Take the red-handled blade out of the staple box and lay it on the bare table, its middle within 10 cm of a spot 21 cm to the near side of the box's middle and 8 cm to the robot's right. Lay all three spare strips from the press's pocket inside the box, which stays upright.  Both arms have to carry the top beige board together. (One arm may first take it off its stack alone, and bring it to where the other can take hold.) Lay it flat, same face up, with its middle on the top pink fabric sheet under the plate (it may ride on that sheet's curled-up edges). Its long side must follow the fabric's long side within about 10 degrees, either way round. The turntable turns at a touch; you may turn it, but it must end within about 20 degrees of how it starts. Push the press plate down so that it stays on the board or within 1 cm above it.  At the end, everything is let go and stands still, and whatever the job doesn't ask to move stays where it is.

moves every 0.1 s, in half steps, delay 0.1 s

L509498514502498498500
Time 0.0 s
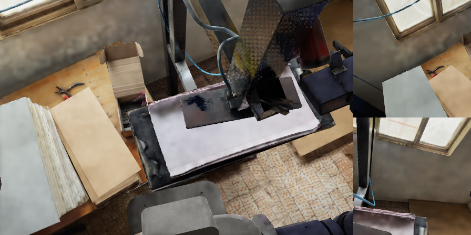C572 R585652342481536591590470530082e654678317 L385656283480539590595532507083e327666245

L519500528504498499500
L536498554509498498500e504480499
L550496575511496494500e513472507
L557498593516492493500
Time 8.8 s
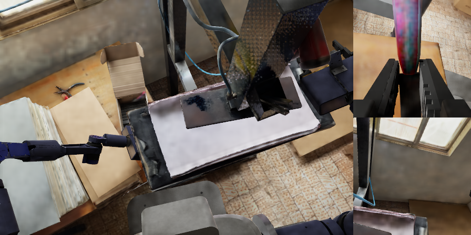C572 R585652342481536591590470531082e654678317 L483800319575566507536468413012e376688287

L513546478500506518490
L507544487500506518490
L504546489498504518490
L504536491499504516490
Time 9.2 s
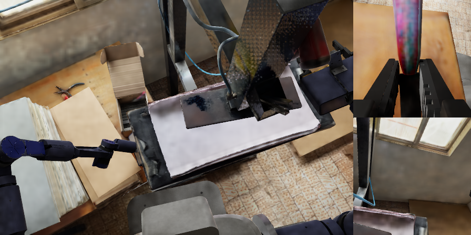C572 R585652342481536591590470531082e654678317 L486811314565576504536474411012e387688290

L501532494499504514490
L501518496498502508515
L502504498500502502515
L500500500500500500509
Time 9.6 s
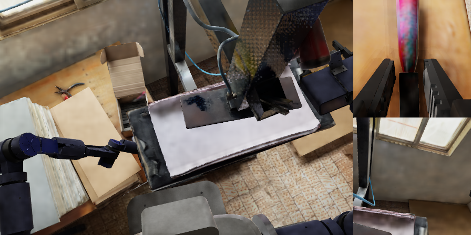C572 R585652342481536591590470531082e654678317 L486816313558581502536476410022e396686291

hold
hold
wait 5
L492486500
L482472500
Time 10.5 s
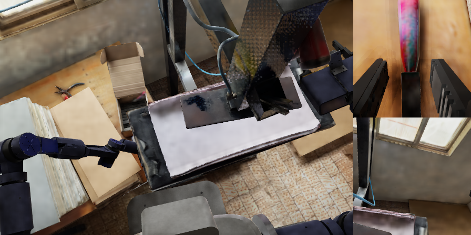C572 R585652342481536591590470531082e654678317 L486816313558581502537476410026e396684291

L459446502501500504500
L439428500
L423412499504502503500
L409404494505502505500
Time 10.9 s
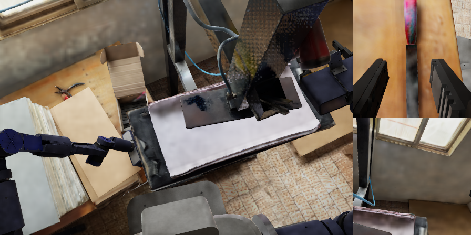C572 R585652342481536591590470531082e654678317 L475804312557582502537477410026e389671290

L404402491507502504500
L404404489510502502500
L417396486512502500500
L431384488514502501500
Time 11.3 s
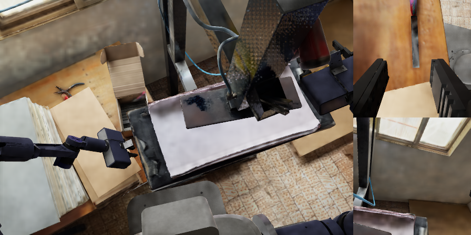C572 R585652342481536591590470531082e654678317 L455783309555584506536483408026e374649280

L460372494518504500500
L486364497521504496500
L510364500522504494500
L525366505524504495500
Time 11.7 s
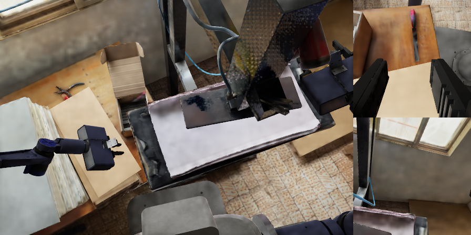C572 R585652342481536591590470531082e654678317 L449756306556581515533494406026e364628263

L540370506524504495500
L548372505522504494500
L554376505524504495500
L561378502524504495500
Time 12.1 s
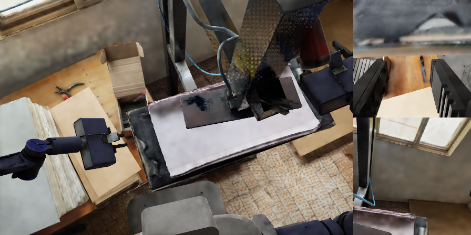C572 R585652342481536591590470531082e654678317 L458728307561575526530509405026e363614248

L566380497524504493540
L570384496526504491540
L575388491526502491540
L578392487526502491525
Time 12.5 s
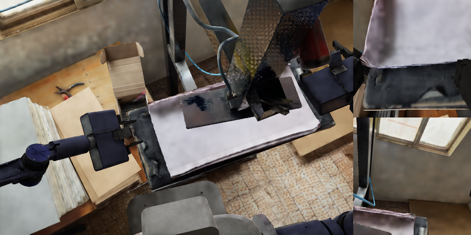C572 R585652342481536591590470531082e654678317 L473702307566565538529525408065e364608239

L585396484526502491508
L587402481526500491500
L592408478529502489500
L596410476529502489500e529512547
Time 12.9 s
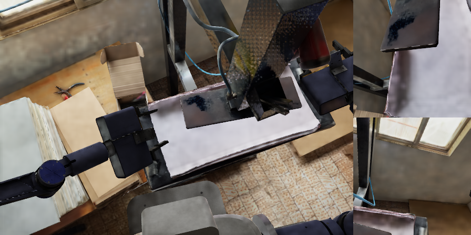C572 R585652342481536591590470531082e654678317 L492679303570551550530542414081e366607239

L601414475529502487500
L605420476531502488500
L608426479533504488500
L612430480533504488500
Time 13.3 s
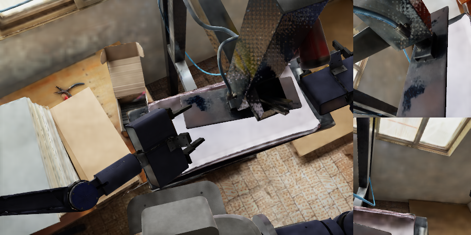C572 R585652342481536591590470531082e654678317 L514660298575531559534558426081e377609249

L610440481531504490500
L607448485531504490500
L589462491526504491500e586520540
L573474492522504492500e571524534
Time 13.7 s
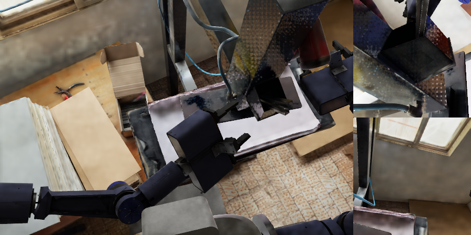C572 R585652342481536591590470531082e654678317 L537646295578510562538571441081e397609257

L552482496513502495500
L535490497509502496500
L516496499
hold
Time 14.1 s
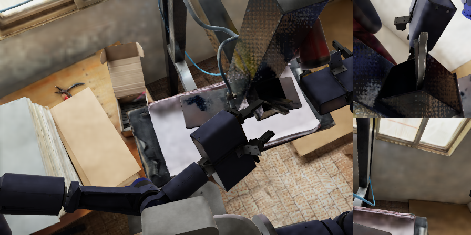C572 R585652342481536591590470531082e654678317 L547643295579500561540575447081e407612262

hold
hold
L515504505500500502460
L530508512500500502460
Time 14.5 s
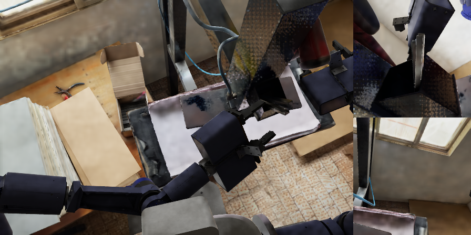C572 R585652342481536591590470531082e654678317 L548643295579500561540575447075e409613262

L539510520500500500461
L542510525500498500477
L535508521500500500490
L527502520
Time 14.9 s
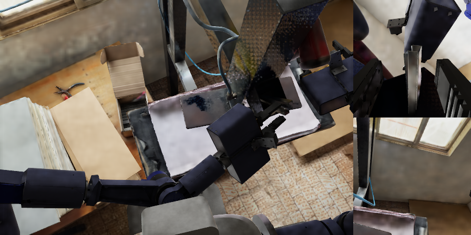C572 R585652342481536591590470531082e654678317 L556644299579500561541575448032e416615263

L514502511500500500470
L504502501500500500470
L500500500500500500484
L500500500502500502495
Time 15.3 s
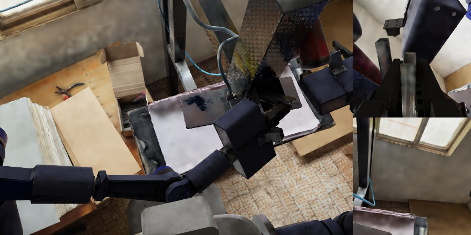C572 R585652342481536591590470531082e654678317 L559644301579500561541574447006e418616264

L500500500502500502495
L500500500500500500495
hold
hold
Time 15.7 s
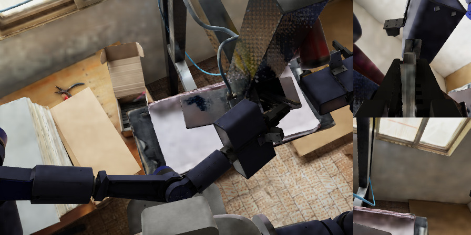C572 R585652342481536591590470531082e654678317 L559644301579500561541575447006e417616264

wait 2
L502484492500506500495
L503470484500512500495
L500452482500518500495
L498440481500522500495
L485426483498524498495
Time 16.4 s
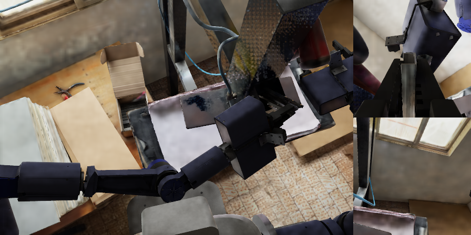C572 R585652342481536591590470531082e654678317 L559637298585501552533576444006e411616265

L475418483498528498495
L438438482498524498495
L406464479498520500495
L382494489496512501495
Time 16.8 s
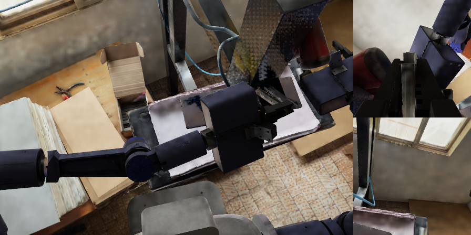C572 R585652342481536591590470531082e654678317 L549623293594501535523575438006e393619266

L368518496492504500495
L376544520481494502495e383534473
L387566543473486505495
L399578555466484506495
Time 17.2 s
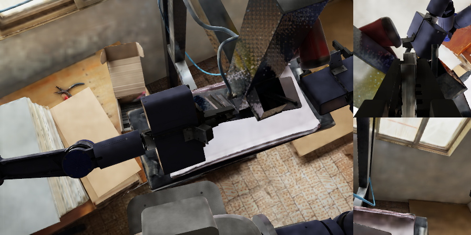C572 R585652342481536591590470531082e654678317 L523630294594506534520570431006e368625262

L406584563466482507495
L413584568464478507495
L417586569464478507495
L423590568464478509495
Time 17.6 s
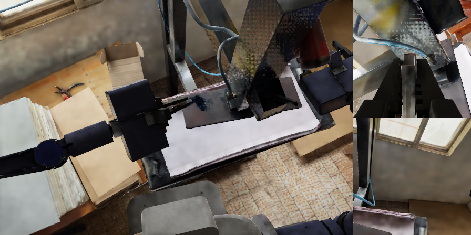C572 R585652342481536591590470531082e654678317 L503649308587522543528551419006e356624253

L425590571462478509495
L427590571462478509495
L431592572462476509495
L431594572461476511495
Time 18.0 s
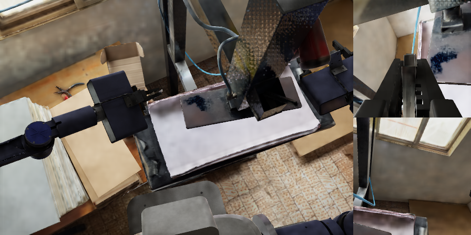C572 R585652342481536591590470531082e654678317 L487670324577541548539528412006e359616246

L433596570461478511495
L433598570461476511495
L436602567461476511495
L438604563461476511495
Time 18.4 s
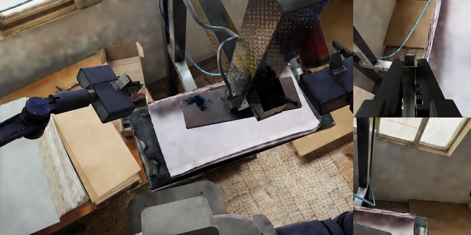C572 R585652342481536591590470531082e654678317 L472692339565561545554505416006e375607247

L439606561461476511495
L442614558461476513495
L446618555461476513495
L452624547461476513495
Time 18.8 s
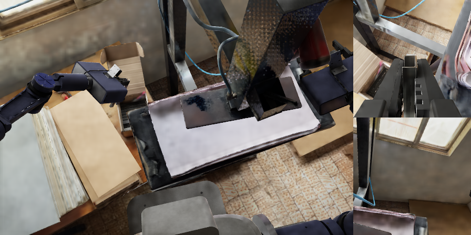C572 R585652342481536591590470531082e654678317 L458714353552578536569487429006e397609258

L458630538461476513495
L467636530463476513495
L475640524467476514495
L488636510475482513495
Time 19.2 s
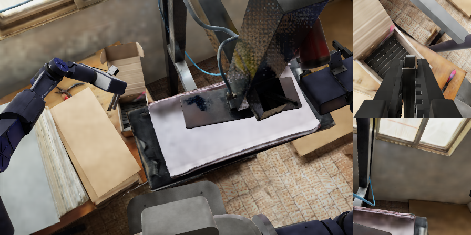C572 R585652342481536591590470531082e654678317 L450738361540589522582477447006e414623273

L498628502480486510495
L505606495488488508495
L512588490495492507495
L512558490497496504495
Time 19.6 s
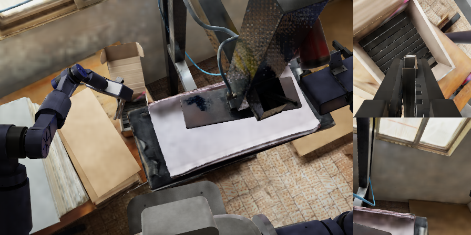C572 R585652342481536591590470531082e654678317 L449767362530595513589477461006e423643284

L510538492500498502495
L505518497
L502506498
hold
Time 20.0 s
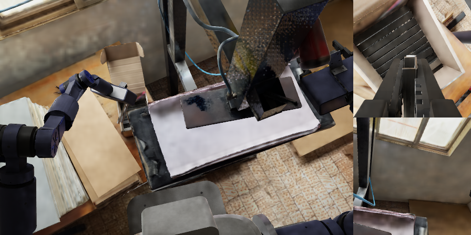C572 R585652342481536591590470531082e654678317 L450774361528595513590479462006e426648285

hold
L505516503
L509532504
L519564506
L525590509
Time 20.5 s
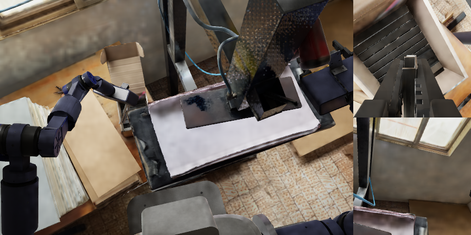C572 R585652342481536591590470531082e654678317 L451777362528595513590479462006e426650286

L527596505498498500495
L527592505
L522578502
L518566500
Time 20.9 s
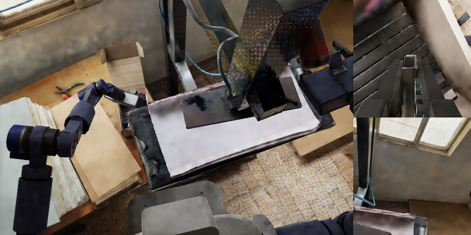C572 R585652342481536591590470531082e654678317 L458798364528595513590478463006e428669290

L513548498
L509536498
L504520499500498500518
L503508496500498500518
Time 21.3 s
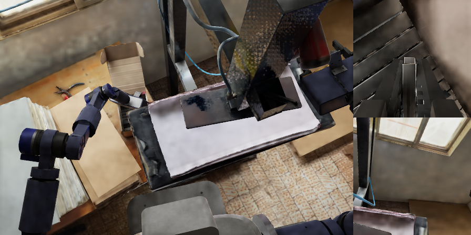C572 R585652342481536591590470531082e654678317 L460806365528595513591478464010e429679290

L500500500500500500510
hold
hold
hold
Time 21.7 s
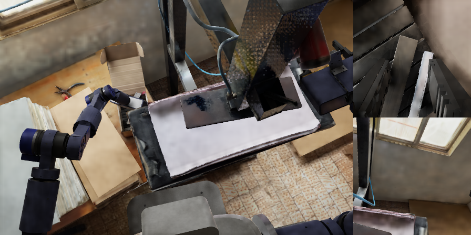C572 R585652342481536591590470531082e654678317 L460807365528595513591478464023e429679290

hold
hold
hold
hold
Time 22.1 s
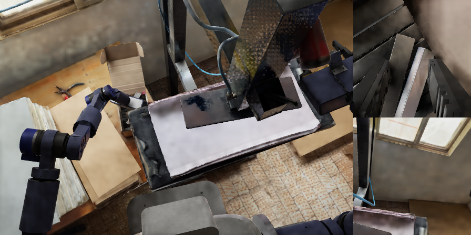C572 R585652342481536591590470531082e654678317 L460807365528595513591478464023e429679290

L498482500498500498500
L496466501
L489430506496500497500
L482402507495502495500
L484378509497504493500
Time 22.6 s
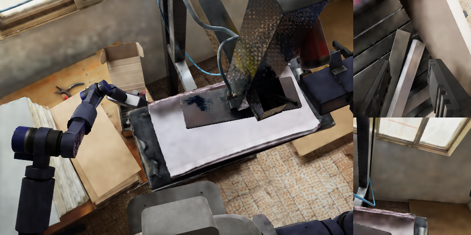C572 R585652342481536591590470531082e654678317 L458797364530595510590475464023e427671290

L486364507499504494500
L493358505505506493500
L498360502510510492500
L506358501516512489500
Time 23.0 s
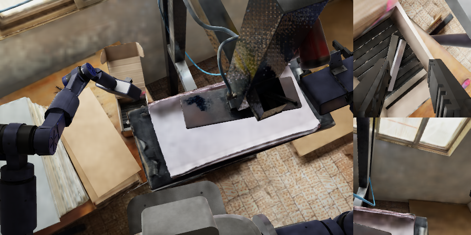C572 R585652342481536591590470531082e654678317 L456768365536593510587471460023e421650286

L513358498521512488500
L524360493527514489500
L533362488533516488500
L544368476537516489500
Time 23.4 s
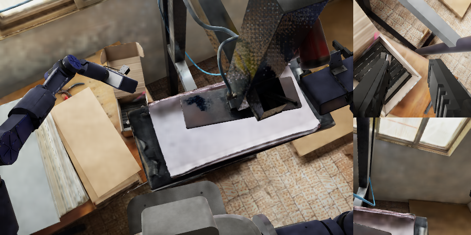C572 R585652342481536591590470531082e654678317 L461739363545587521579472445023e412628276

L552374465538516491500
L558380456538516491540
L564386447538516491540
L569394440536516493540
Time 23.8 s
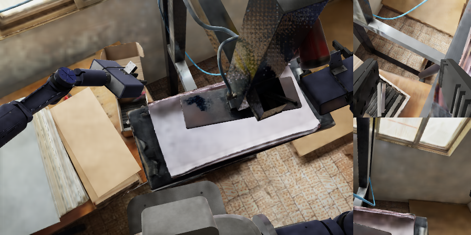C572 R585652342481536591590470531082e654678317 L473713354554575538569486429046e398612262

L570400436538514495528
L573406433538514495511
L575408429538514495500
L576414425538514495500
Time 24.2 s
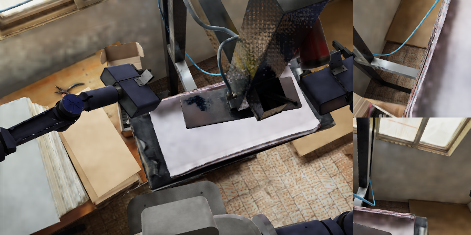C572 R585652342481536591590470531082e654678317 L489692340562560551560506420082e385608253

L578418426537514497500
L580420426537514497500
L582422425539514498500
L586424427539512500500
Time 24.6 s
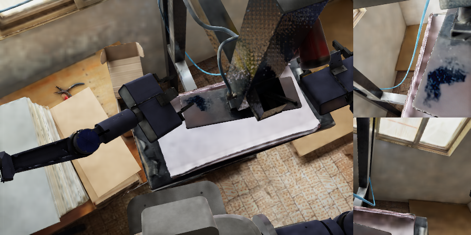C572 R585652342481536591590470531082e654678317 L507673324569542559551529419082e381609252

L590426428537510499500
L595428431539508498500e564486505
L599430434541508498500e579488504
L599438442537506497500
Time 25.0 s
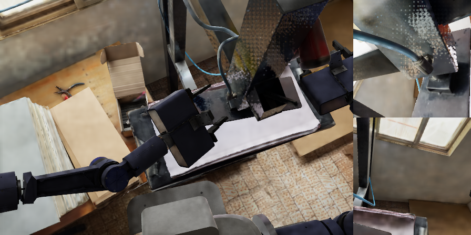C572 R585652342481536591590470531082e654678317 L527657309574523563546551428082e393606252

L598446450535504499500
L585460464529500500500
L573470474525498499500
L552482484516498499500e558504497
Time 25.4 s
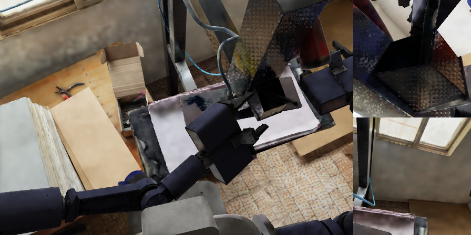C572 R585652342481536591590470531082e654678317 L546646300575506566546567442082e412603249

L535490491511500498500e536508503
L517496497
hold
hold
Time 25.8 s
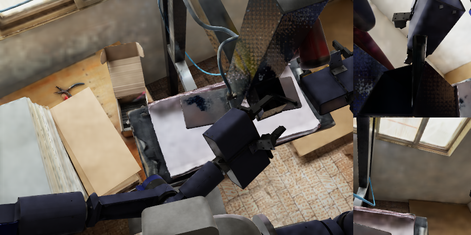C572 R585652342481536591590470531082e654678317 L553643298575500566547570446082e420603248

hold
L509502506500498500460
L520506512500498502460
L529510518502500502465
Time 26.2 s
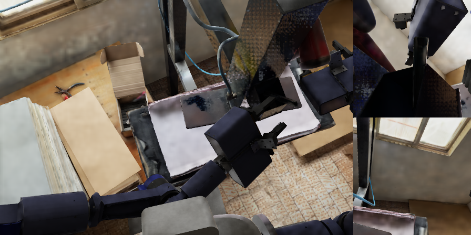C572 R585652342481536591590470531082e654678317 L554643299575500566547570447060e422603248

L536510524502500500481
L534508523500500500491
L530506522
L522502521
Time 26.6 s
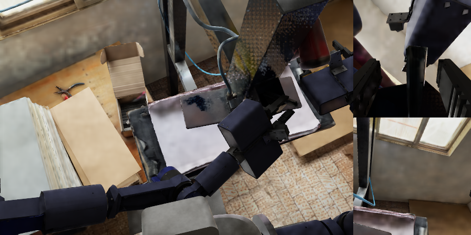C572 R585652342481536591590470531082e654678317 L561644304575499567547571448034e428606250

L517502516
L511502508500500500467
L504502503500500500467
L500500500500500500481
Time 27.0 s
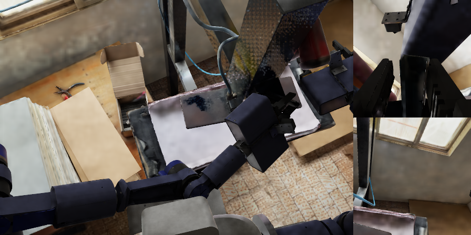C572 R585652342481536591590470531082e654678317 L564645306575500566547571447016e430608251

L500500500500500500488
L500500500500500500488
L500500500500500500488
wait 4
L503486495500504500490
L506472489500510500490
L505456487500514500490
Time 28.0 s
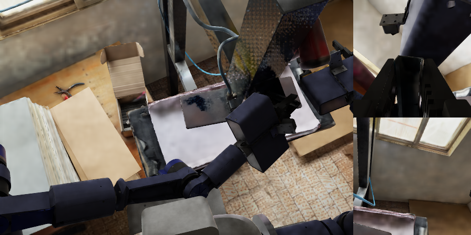C572 R585652342481536591590470531082e654678317 L565643306576500565545571446013e429608252

L505448485500518500490
L498432481500524500490
L492420478500530500490
L456434475500528498490
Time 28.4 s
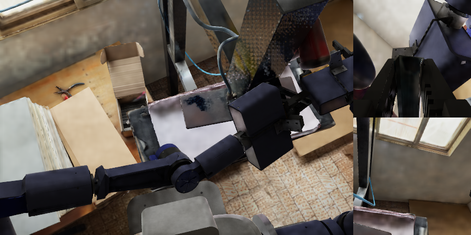C572 R585652342481536591590470531082e654678317 L565631302586501551536571440013e417609256

L424454471500524500490
L396480471498518500490
L375500471496514499490e357550522
L377528494489504502490e371544503
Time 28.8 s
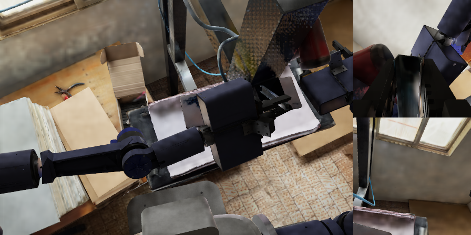C572 R585652342481536591590470531082e654678317 L547623295593501536525571435013e393615262

L380550517481496502490
L391566533476490505490
L399574547472484507490
L408580553470482508490
